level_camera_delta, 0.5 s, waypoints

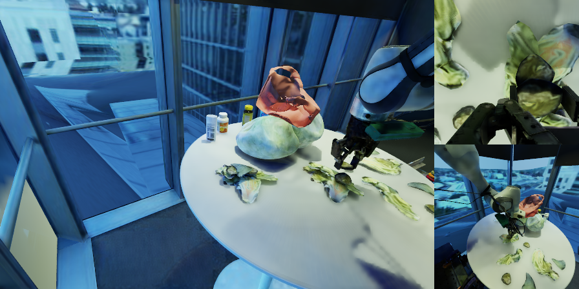R 426 362 553, 0 100 2, -98 0 -17, 54. Camera 444, 2 48 88, 100 -5 0

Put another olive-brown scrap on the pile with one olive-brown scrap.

R481517527497487499499
